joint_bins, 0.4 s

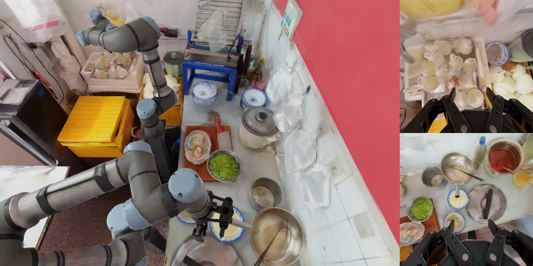R joints -68 -59 -113 -89 83 36, 350 -347 350, 20 -5 -98, -26 -96 0, 87. L joints 47 -99 -97 -65 79 54, -301 839 233, 3 24 -97, 99 -14 0, 80. Camera 321 -504 1091, 0 58 -81, 100 1 0

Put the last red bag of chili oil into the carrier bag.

128 128 128 128 128 128 254 140 117 126 144 128 123 231
